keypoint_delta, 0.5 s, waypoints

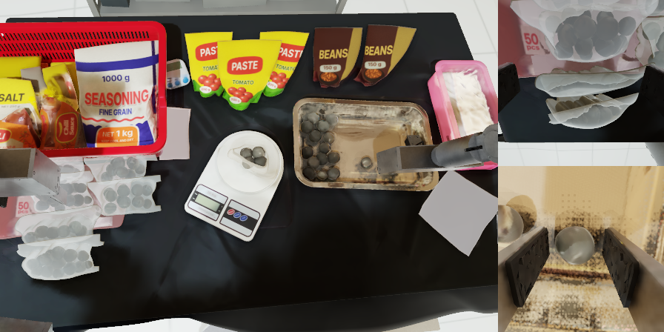R 391 753 284, -2 97 24, 100 0 8, 41. L -334 649 167, 0 100 1, 100 0 8, 94. Camera 784, 7 94 34, 100 -8 0

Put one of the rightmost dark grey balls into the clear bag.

R500504500516500501484500499 L500500500
